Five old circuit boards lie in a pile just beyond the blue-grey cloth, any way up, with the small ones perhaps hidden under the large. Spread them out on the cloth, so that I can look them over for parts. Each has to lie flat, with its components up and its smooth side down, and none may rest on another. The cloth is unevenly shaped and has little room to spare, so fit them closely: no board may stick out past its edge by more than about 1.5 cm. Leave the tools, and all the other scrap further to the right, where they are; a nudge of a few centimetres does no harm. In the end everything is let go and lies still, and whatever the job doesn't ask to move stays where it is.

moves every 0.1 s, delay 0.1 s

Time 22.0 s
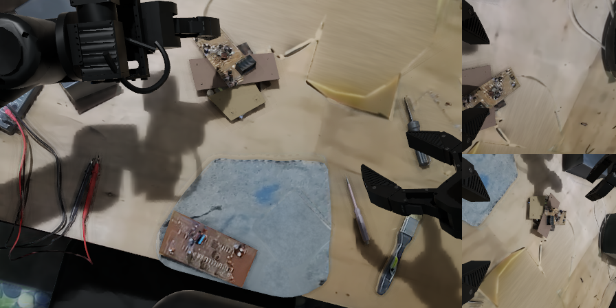C578 R579667285465580549581499559079e639591182 L507686331530590531594466506086e414648266

R556493534494486493500 L523511509478485507495e531469550
R554494534493484492500 L519511511479485508495
R553494534493484493500 L515511513480485510500
R541496526494489494500 L517512511479485509500e540457539
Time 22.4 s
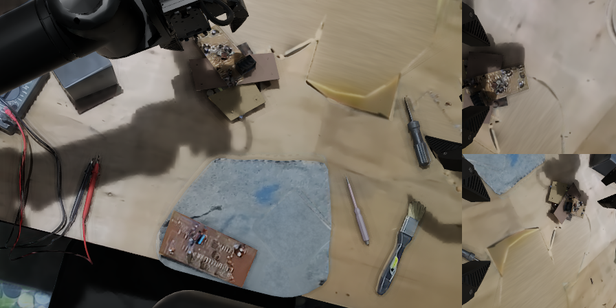C578 R601666297464587532566499576079e640595193 L517691333519598504592481535081e430640282

R530497520496492496500e498516526 L516511512479485509500
R513499511498495498500e499512514 L510508513485488508500
R504501505 L506505510490491506500
L500503507495495503500
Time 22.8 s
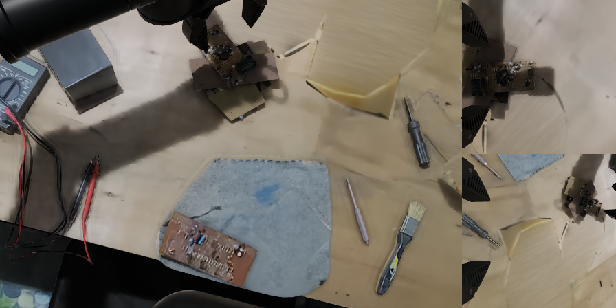C578 R611665303466591524558500582079e639600202 L524695335511597480585501553080e445628293

L498501504499498502500
L497501502
L498500501
L498499502
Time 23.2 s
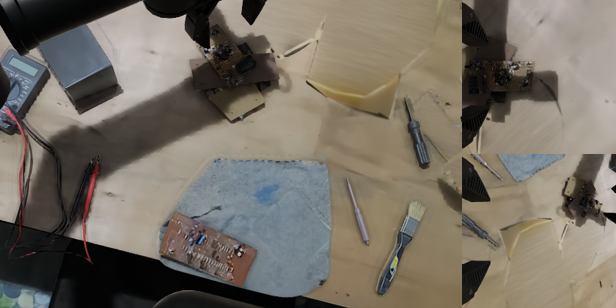C578 R611665303466591524557500582079e639600202 L524695336509597478584504555080e449626294

L498499502
L498500501
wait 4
L502513497
L504527494
L504536490500500501500
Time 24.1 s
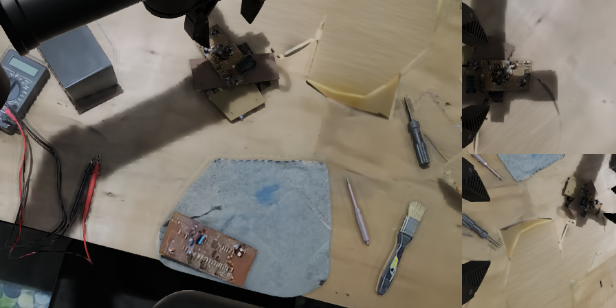C578 R611665303466591524557500582079e639600203 L524698337509597479583504555080e449627294

L503536489
L503529491
L501524493
L501514496
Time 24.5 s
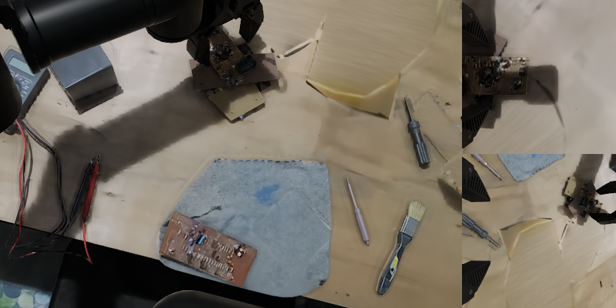C578 R611665303466591524557500582079e639600203 L526710334508597479583505556080e451631292

L501508497
L501503499500500500460
L501502499500500500460
L501502499500500500460
